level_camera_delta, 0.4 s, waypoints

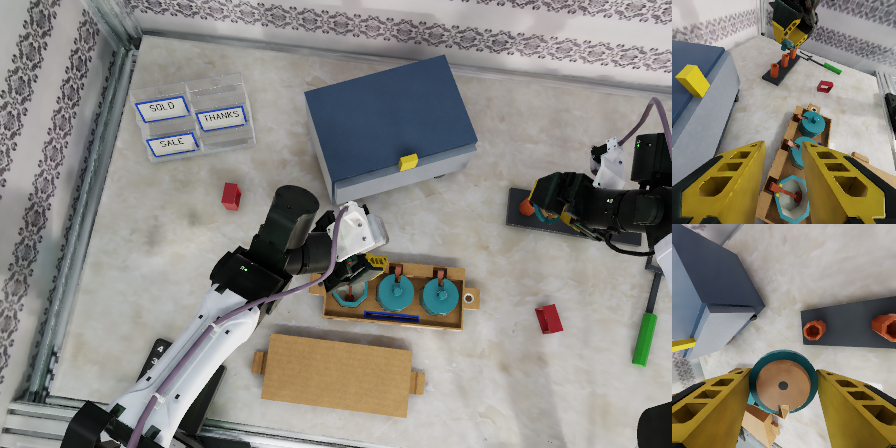R 337 808 234, -42 85 31, 81 51 -28, 59. L 60 784 159, 84 52 17, 28 -14 -95, 33. Camera 946, 0 97 24, 100 0 0

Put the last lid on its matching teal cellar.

R426464480479511544459 L491448513507490449501
